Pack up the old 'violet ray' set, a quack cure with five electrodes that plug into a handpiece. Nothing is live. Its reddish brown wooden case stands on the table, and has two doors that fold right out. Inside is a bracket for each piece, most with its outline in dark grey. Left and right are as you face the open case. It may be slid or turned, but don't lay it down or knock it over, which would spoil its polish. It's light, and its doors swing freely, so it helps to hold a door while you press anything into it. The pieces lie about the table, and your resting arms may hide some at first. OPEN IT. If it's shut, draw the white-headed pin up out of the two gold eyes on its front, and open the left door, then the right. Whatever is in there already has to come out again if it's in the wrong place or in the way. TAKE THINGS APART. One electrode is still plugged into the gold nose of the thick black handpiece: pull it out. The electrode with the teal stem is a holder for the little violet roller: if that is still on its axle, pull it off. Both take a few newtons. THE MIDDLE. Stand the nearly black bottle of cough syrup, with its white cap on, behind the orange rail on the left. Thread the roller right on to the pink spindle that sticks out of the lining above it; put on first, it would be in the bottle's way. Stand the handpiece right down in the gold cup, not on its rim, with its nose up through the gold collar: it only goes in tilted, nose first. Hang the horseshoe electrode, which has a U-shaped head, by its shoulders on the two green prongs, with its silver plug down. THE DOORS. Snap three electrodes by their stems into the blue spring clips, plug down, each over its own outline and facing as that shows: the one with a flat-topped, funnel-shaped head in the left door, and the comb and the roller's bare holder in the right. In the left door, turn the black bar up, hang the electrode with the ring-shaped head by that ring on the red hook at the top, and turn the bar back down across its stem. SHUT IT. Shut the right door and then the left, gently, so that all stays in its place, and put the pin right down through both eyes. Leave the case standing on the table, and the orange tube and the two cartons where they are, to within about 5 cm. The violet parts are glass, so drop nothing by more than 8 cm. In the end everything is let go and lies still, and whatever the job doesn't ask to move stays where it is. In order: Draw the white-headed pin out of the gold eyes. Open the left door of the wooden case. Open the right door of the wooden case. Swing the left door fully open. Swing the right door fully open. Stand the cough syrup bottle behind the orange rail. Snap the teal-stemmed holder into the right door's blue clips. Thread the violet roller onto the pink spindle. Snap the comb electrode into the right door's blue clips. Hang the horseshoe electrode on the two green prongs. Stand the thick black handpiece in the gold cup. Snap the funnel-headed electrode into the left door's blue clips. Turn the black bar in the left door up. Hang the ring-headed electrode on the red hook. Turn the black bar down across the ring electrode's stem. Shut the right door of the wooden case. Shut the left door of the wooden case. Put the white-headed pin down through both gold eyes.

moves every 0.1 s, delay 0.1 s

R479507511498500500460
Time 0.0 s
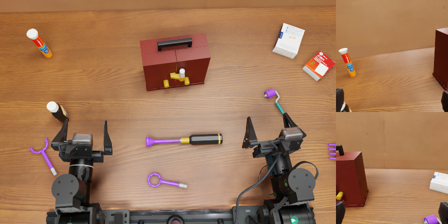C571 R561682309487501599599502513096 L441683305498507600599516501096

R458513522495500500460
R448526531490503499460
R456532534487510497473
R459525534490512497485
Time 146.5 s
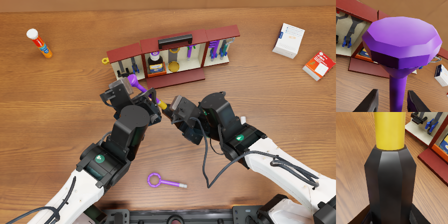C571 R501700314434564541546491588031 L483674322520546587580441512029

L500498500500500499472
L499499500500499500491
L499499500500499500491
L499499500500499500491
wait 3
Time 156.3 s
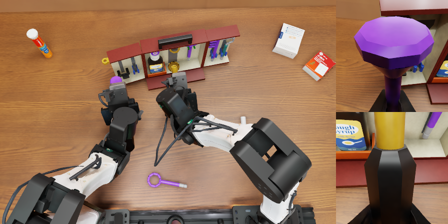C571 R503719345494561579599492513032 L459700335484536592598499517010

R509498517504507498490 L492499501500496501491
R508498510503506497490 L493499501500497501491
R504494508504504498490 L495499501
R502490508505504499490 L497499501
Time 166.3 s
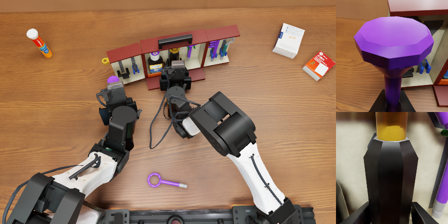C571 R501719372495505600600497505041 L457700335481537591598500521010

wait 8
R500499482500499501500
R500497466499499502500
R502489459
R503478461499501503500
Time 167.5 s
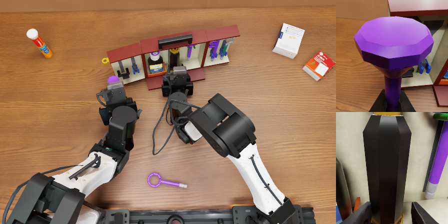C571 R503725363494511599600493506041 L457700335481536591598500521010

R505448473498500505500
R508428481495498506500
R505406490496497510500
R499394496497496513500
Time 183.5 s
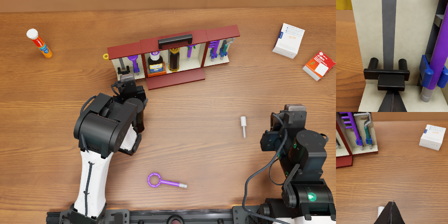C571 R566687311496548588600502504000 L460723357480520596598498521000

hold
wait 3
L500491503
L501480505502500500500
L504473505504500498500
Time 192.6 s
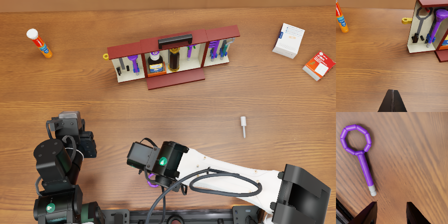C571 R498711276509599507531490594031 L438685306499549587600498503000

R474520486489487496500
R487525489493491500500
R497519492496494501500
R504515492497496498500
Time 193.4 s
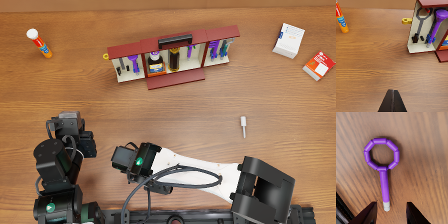C571 R494718273513599500522498598031 L438685306499549587600498503000

R498506495
R498506495
R498504496
R499502498
hold
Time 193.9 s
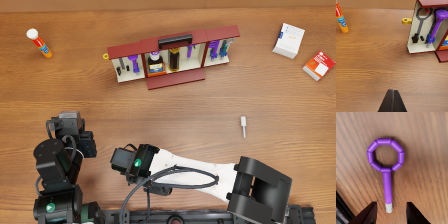C571 R494719272514599498521499598031 L438685306499549587600498503000

hold
hold
hold
R500512499500499500500
R502523497
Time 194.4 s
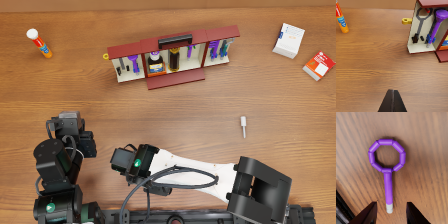C571 R493720272512599499520499598031 L438685306499549587600498503000

R507527495
R509524496500499498500
R506518498
R506515499
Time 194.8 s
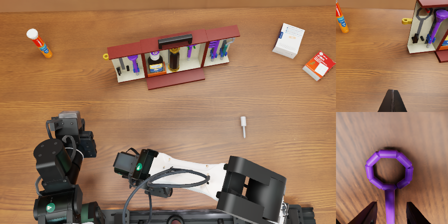C571 R494729271511599499519499598031 L438685306499549587600498503000

R506511499
R506508499
R504504499
R503502500
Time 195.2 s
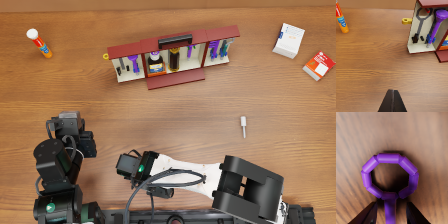C571 R495731271512599499519499598031 L438685306499549587600498503000

R503502500
R503502500
R503501500
R502501500
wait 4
R501500500500500499468
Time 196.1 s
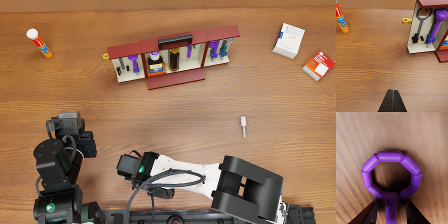C571 R495732270512599499519499598031 L438685306499549587600498503000

R501500500500500499468
R501500501500500500490
R500500502500500500490
R501500501500500500490
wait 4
R492472506502501504490
R483445511504502508490
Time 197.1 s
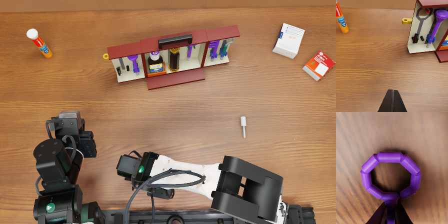C571 R496732270514599498518500598010 L438685306499549587600498503000

R474437526510507516490
R465437540517511524490
R479456543518514521490
R489472541517516517490
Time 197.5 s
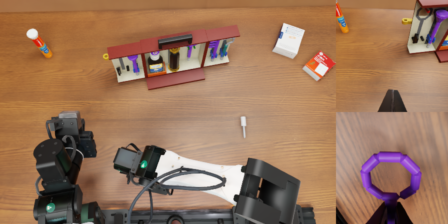C571 R490717277500600508524492597010 L438685306499549587600498503000

R492476539516517516490
R494476538516517516490
R490471540517517518490
R490469540517517518490
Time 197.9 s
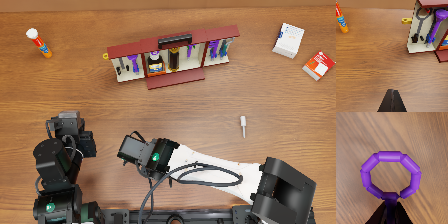C571 R486714288485596525539483591010 L438685306499549587600498503000

R491469540517517518490
R492470540516518518490
R493473540516518518490
R493476540516518518490
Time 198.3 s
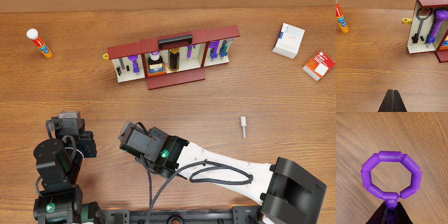C571 R480709300473586543554477581010 L438685306499549587600498503000

R494481539515517517490
R495485539515517516490
R495487540515518516490
R496492539514518515490
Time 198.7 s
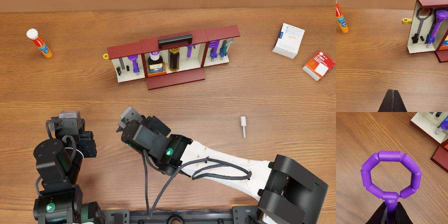C571 R475704312463570561569477568010 L438685306499549587600498503000

R498496539513518514490
R498496539513518515490
R494489541515517517490
R490482543516517519490
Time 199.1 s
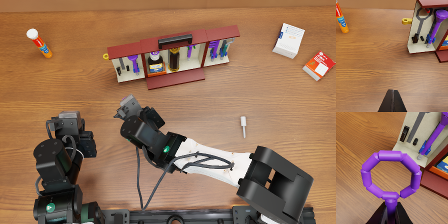C571 R470703324461552576582481554010 L438685306499549587600498503000

R492485542515517519490
R493487542514517518490
R492485542515517518490
R492483542516517518490
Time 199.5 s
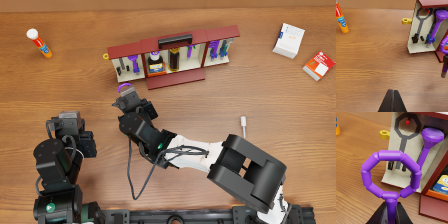C571 R465703335465531588591489540010 L438685306499549587600498503000

R492484542515516517490
R493486543514516516490
R493490538509510510490
R493495531504504504490
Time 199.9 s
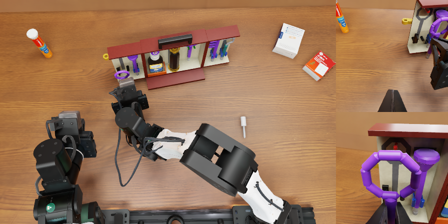C571 R461704347474514595596499526010 L438685306499549587600498503000

R494500520501500501490
R494504512500499500490
R493502507
R493497506
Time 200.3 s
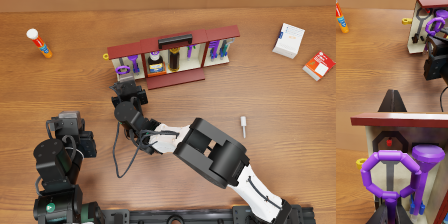C571 R462709350476516596597496525010 L438685306499549587600498503000

R493489506502499504490
R493486507502499504490
R494486506502499504490
R494486507502499504490
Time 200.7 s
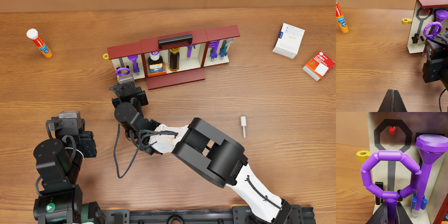C571 R461709351475516595596496526010 L438685306499549587600498503000

R496489505502500503490
R498493504
R500496502
R500498501
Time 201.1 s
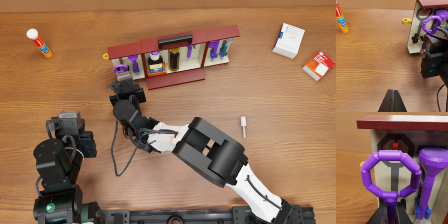C571 R460706352474514596597498526010 L438685306499549587600498503000

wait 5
R499500506501498501490
R497499513502496502490
R498502516501496500490
R498506514499497498490
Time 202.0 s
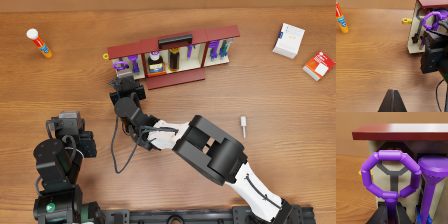C571 R460705356473511596596500527010 L438685306499549587600498503000

R496505507499498498490
R494504502
R496504500
R498504499
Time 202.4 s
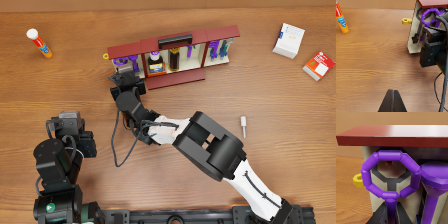C571 R459705358472511595596500528010 L438685306499549587600498503000

R498505499
R499504499
R499504499
R499503499
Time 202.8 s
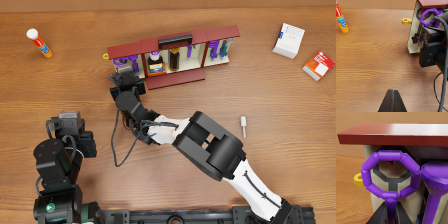C571 R459706358472512595596499529010 L438685306499549587600498503000

R499502499
R499502499
hold
hold
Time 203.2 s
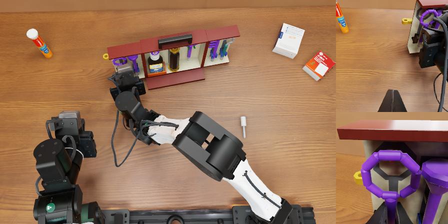C571 R459706358472512595596499529010 L438685306499549587600498503000

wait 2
R499499502499499500490
R498498506
R498497508
R499497511
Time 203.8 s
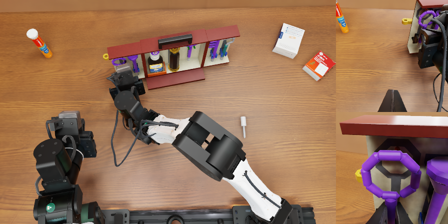C571 R458706359470514595595498530010 L438685306499549587600498503000

R501500509
R502502509
R500501509
R501500508
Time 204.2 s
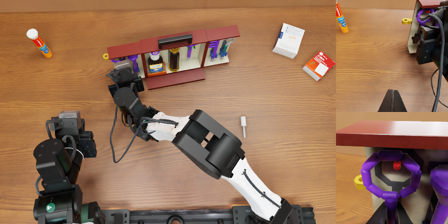C571 R457706361470514595595499530010 L438685306499549587600498503000

R502501506
R502502505501500502490
R502502504
R502501504
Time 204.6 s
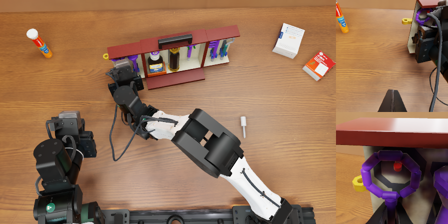C571 R457707362470513595595499530010 L438685306499549587600498503000

R502502503
R503504502499501499490
R503504502
R503503502
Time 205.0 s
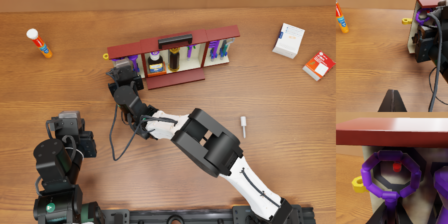C571 R457707362470513595595499530010 L438685306499549587600498503000

R503503501
R503503501
R503503501
R503503501
R503503501
R502503501
R502503501
R502503501
R502503501
R502503501
R502503501
R502503501
R502503500
R501503500
R501503500
R501503500
R501502500
R501503500
R501502500
R501502500
R501502500
R501502500
R501502500
R501502500500500500514
R501502500500500500510
R501502500500500500507
